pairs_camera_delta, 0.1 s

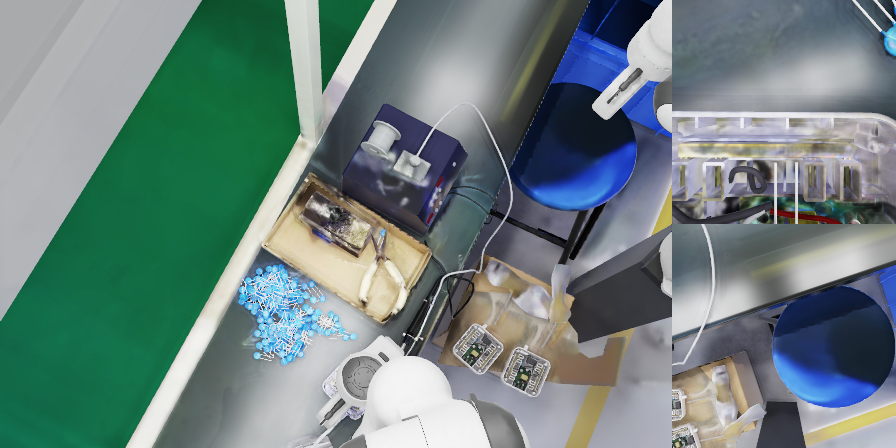R 503 -237 1267, 0 25 97, 72 -68 17, 78. L 44 310 1424, 0 25 97, 70 -70 18, 13. Camera 1489, 0 -25 -97

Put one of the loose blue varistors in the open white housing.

L: position x=+0 y=+0 z=+0 rotation rx=+0.1 ry=+0.0 rz=+0.0 grip=+14
